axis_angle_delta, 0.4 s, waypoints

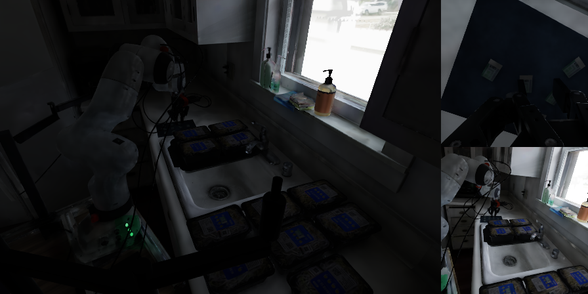R 529 475 44, -3 4 -100, -100 -9 2, 37. Camera -92 -675 673, 54 66 -53, 78 -63 0

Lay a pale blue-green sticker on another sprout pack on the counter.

position: 1.2 1.1 -2.4; rotation: -0.81 -0.31 -0.50 2.9; gripper: 3.7
